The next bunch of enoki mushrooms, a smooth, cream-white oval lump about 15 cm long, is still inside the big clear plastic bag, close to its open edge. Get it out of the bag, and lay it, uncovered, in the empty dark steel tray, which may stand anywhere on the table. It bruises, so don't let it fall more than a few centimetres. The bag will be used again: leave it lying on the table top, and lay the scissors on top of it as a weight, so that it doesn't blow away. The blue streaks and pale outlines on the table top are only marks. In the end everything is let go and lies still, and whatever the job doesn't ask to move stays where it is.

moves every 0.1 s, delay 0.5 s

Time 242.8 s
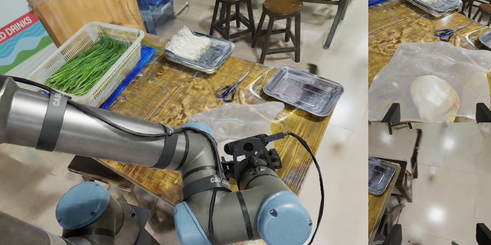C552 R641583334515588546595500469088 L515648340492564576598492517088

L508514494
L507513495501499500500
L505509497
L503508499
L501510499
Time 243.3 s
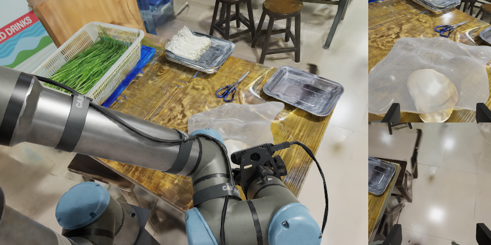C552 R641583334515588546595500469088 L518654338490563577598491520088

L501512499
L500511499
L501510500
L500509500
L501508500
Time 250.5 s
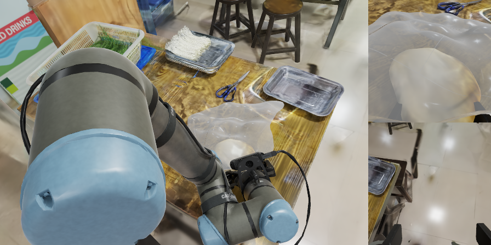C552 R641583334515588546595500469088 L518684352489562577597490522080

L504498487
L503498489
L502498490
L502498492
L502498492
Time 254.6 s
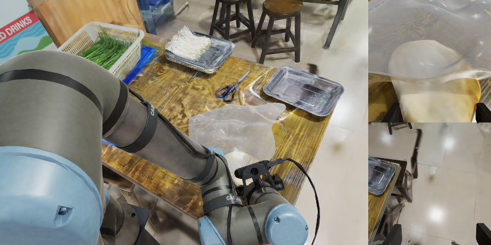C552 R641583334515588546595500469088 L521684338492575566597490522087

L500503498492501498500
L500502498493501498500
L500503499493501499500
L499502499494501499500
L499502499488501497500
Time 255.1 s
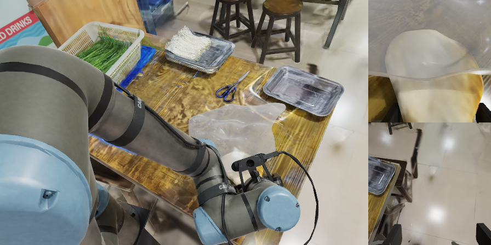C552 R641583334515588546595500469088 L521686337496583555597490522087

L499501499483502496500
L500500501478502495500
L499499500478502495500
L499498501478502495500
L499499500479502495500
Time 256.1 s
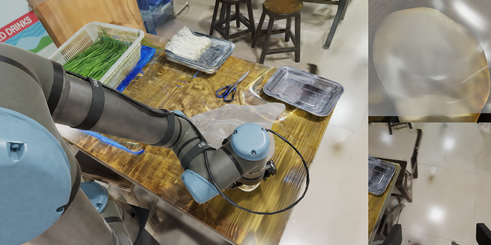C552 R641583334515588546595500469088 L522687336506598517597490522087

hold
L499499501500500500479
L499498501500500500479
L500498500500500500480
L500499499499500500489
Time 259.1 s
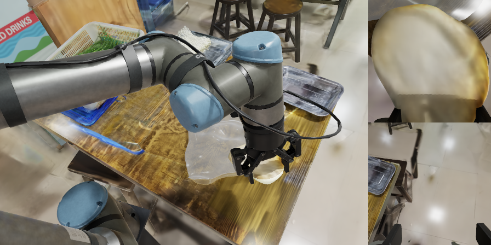C552 R641583334515588546595500469088 L528638319511597477597494524078

hold
L503500504500499500490
L514501517501497501490
L531502536503495502490
L547506556505493502490
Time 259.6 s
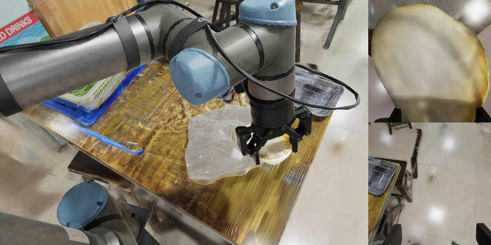C552 R641583334515588546595500469088 L531626323512598481597493523078

L558513572505492502490
L565523585506490502490
L570533594507488502490
L570544599507487503490
L566554601507487503490
L559562598507488502490
L550566590507489502490
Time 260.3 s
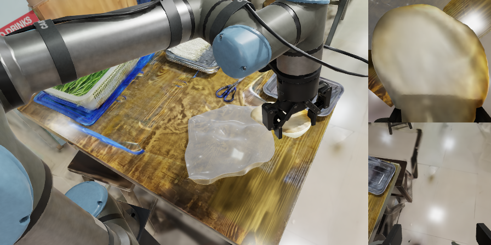C552 R641583334515588546595500469088 L549629344510599488595494532078

L541565579506490502490
L531560565505491502490
L521548548504493501490
L512531530502495500490
L505514514
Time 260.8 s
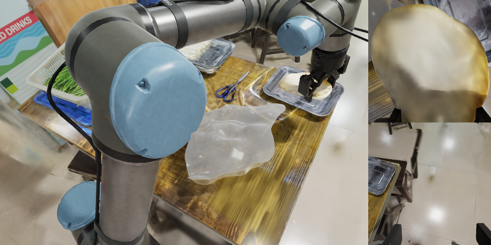C552 R641583334515588546595500469088 L577649384508600500588493548077

L501504505
hold
hold
hold
hold
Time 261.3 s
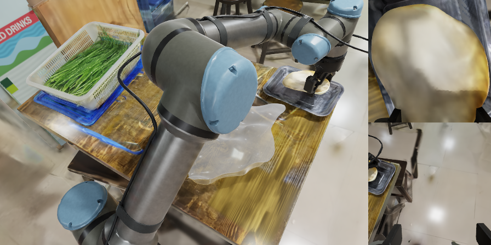C552 R641583334515588546595500469088 L591674411506600508581491558077

L501510500500501500490
L501529501500503500490
L501537500500503500490
L500525500
L500508499
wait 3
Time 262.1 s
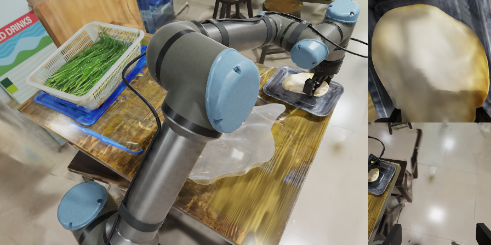C552 R641583334515588546595500469088 L591680412506600508582490557077

L499500500500500500514
L499500500500500500510
L500499500500500500510
hold
hold
hold
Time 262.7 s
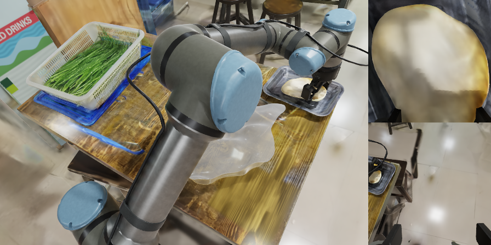C552 R641583334515588546595500469088 L591684412506600508582491556077

L502494497
L504488494
L506478493499500499500
L506472494497500497500
L504457496491500492500
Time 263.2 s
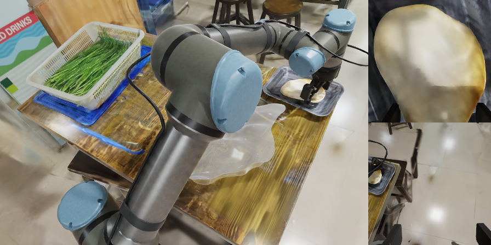C552 R641583334515588546595500469088 L591684412506600508582491556087

L502445498487500489500
L501458500490500491500
L501481500496500496500
hold
hold
hold
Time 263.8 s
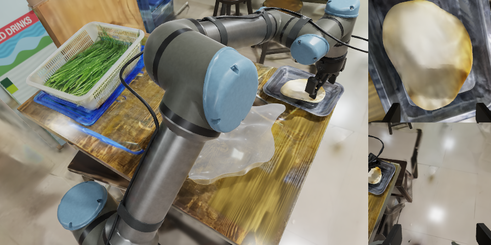C552 R641583334515588546595500469088 L593672410512599501582490557087

L499500501
L495501504501503500500
L490502509502506501500
L485503513503510501500
L480504516503512501500
L475505519503515501500
L471505522504517501500
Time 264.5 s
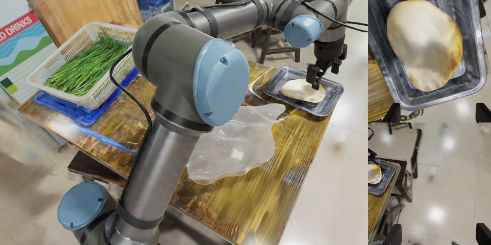C552 R641583334515588546595500469088 L593664410517598495581489557087

L468505524505519502500
L464506525505520502500
L462507525505522502500
L459507525504523502500
L457507524504525503500
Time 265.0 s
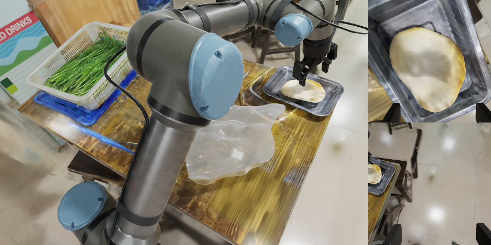C552 R641583334515588546595500469088 L586666415515599496589488544087

L455507524503525503500
L455508522503525503500
L455507521503524503500
L456507519503524503500
L457506517502524503500
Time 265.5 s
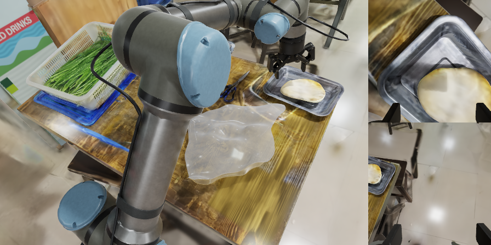C552 R641583334515588546595500469088 L568669428511599499599489508087

L459506515501523503500
L461505513501521503500
L465505511501519503500
L469504509500517503500
L473504507500514503500
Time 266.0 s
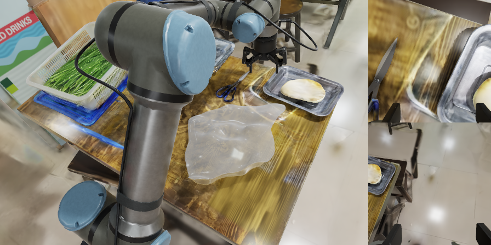C552 R641583334515588546595500469088 L550672437506600500596494472087

L477503505500511502500
L483503503500508501500
L490501502500506500500
L496501501
hold
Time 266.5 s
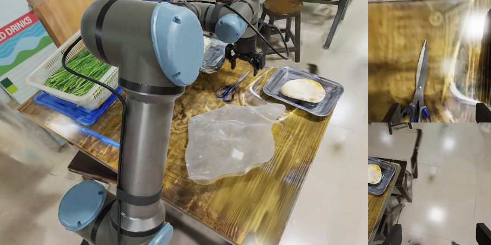C552 R641583334515588546595500469088 L533674443502600500582499443087

hold
hold
hold
L500515499
L497542497
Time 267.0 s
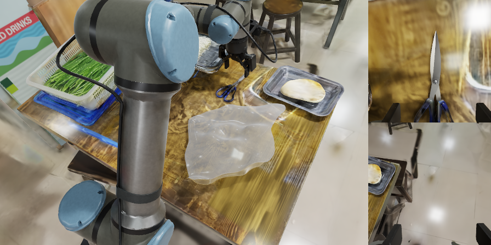C552 R641583334515588546595500469088 L526675445500600500574500433087

L496554495
L496537496
L499512498
hold
hold
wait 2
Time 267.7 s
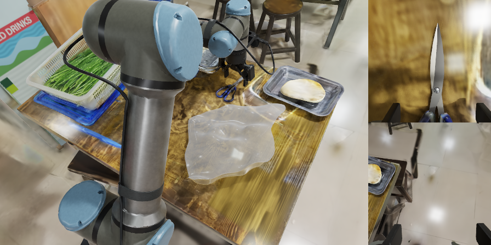C552 R641583334515588546595500469088 L525687444500600501574500433087

L500501500499500501460
L500500500499500501460
L500500501500500500460
L500499500500500500460
L500499500500500500460
L500498501500500500460
L500499500501500500466
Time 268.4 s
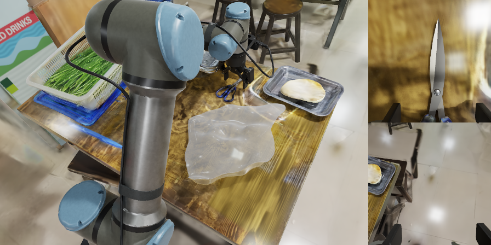C552 R641583334515588546595500469088 L525689443500600500574500433078

L501500500500500500481
L500500499500500500481
L500500500500500500481
L500492499
L500483500
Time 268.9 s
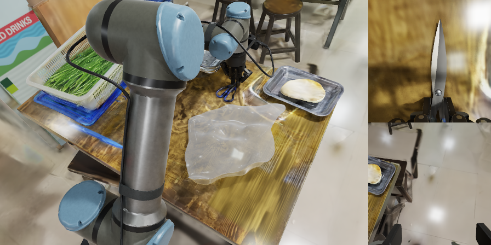C552 R641583334515588546595500469088 L525689444500600500574500433019

L500464500
L501452501
L501442501
L500441501
L500461501
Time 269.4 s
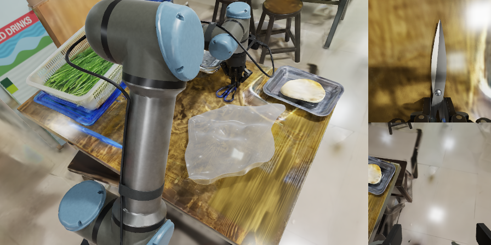C552 R641583334515588546595500469088 L525689443500600500574500433019

L500482501
hold
hold
L500499499
L500498494500497500490
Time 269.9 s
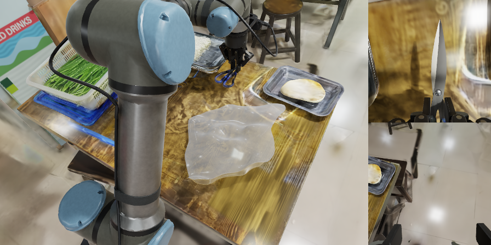C552 R641583334515588546595500469088 L525666443500600500574500433019

L500497487500492500490
L499495478500488500490
L499494471500485499490
L498493465500482499490
L497494461500479499490
L496494456501476500490
L494495452501475500490
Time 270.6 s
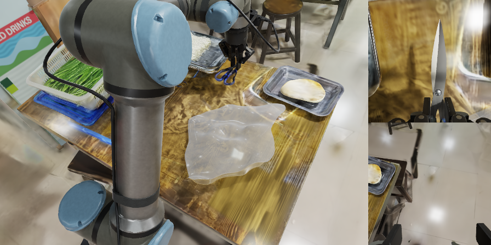C552 R641583334515588546595500469088 L524664441500600500578500437019

L493495450500474500490
L490497449500474500490
L490498448500473500490
L489500448500473500490
L488501450500474500490
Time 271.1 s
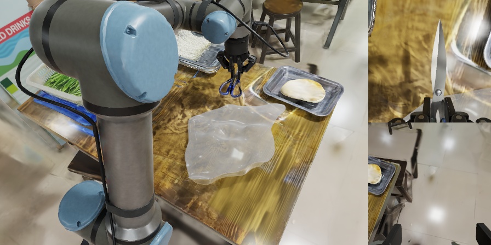C552 R641583334515588546595500469088 L523662426500600500592500461019

L488502452500476500490
L487503455500477500490
L488504460500479499490
L489504465500482499490
L491504472500486500490
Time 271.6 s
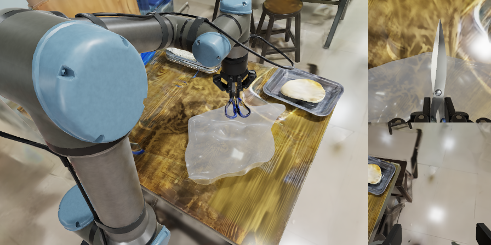C552 R641583334515588546595500469088 L518660402500600500600500502019

L493503479500490500490
L496502487500493500490
L498500494
hold
hold
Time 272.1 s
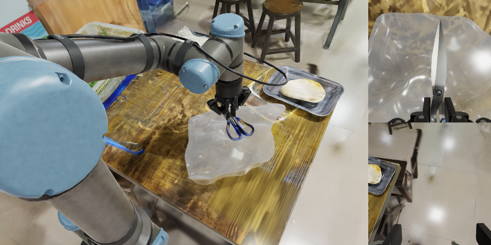C552 R641583334515588546595500469088 L512662382500600500592500539019

hold
hold
L500512498493501499490
L500530496480501496490
L500536497475500494490
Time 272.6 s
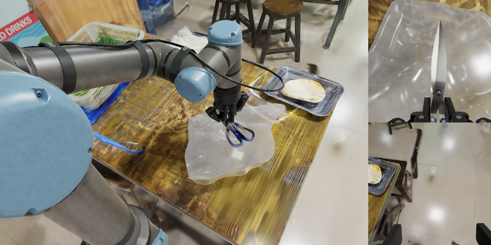C552 R641583334515588546595500469088 L511663377500600500589500546019

L500522499484499495490
L500507500495499498490
hold
hold
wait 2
L500500500500500500525
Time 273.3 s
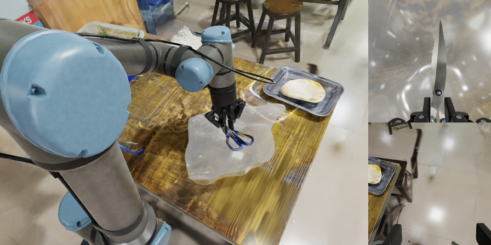C552 R641583334515588546595500469088 L510672376506597477589506545019

L501499500500500500525
L501499500500500500525
L500499500500500500516
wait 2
L499489503
L499478505
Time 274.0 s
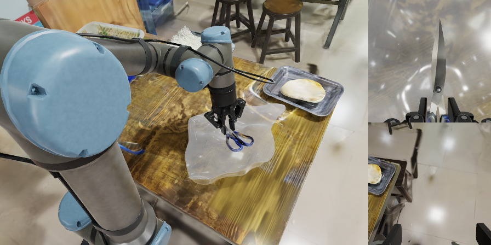C552 R641583334515588546595500469088 L510672376506597477589506546034

L499459506501500500520
L499449503501500500520
L500440502501500500540
L500439501500500500530
L500461501500500500523
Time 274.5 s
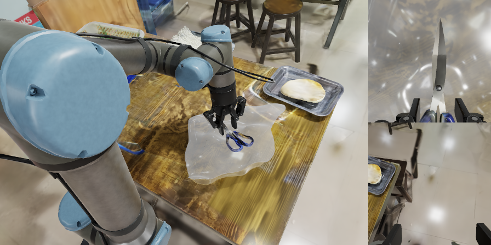C552 R641583334515588546595500469088 L510670376506597477589506545044

L500483501500500500513
hold
hold
hold
hold
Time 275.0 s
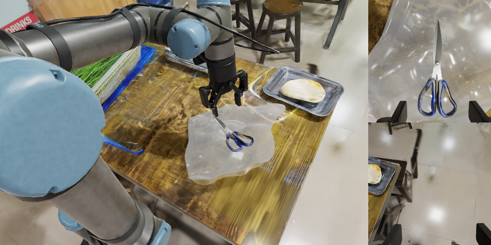C552 R641583334515588546595500469088 L510647377506597477589506545080

hold
hold
hold
hold
hold
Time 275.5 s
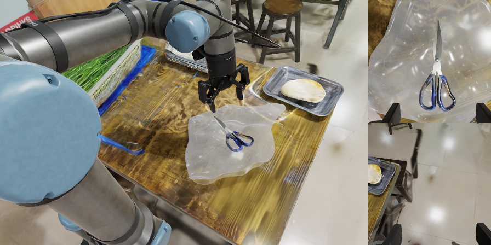C552 R641583334515588546595500469088 L510645377506597477589506545087

hold
hold
hold
hold
hold
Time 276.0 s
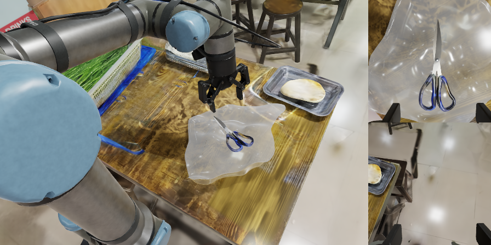C552 R641583334515588546595500469088 L510645377506597477589506545087

done
